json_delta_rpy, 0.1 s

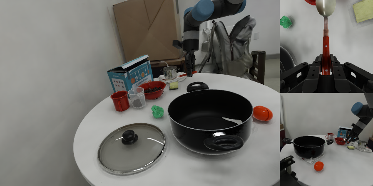R 610 -257 115, -8 40 -91, 25 -88 -40, 15. Camera 206 454 405, 69 -61 -40, -71 -67 -21

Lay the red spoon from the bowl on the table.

{"arm": {"position": {"x": -12.0, "y": -15.3, "z": -5.9}, "rotation": {"roll": -1.6, "pitch": -2.6, "yaw": 4.0}, "grip": 0.00}}
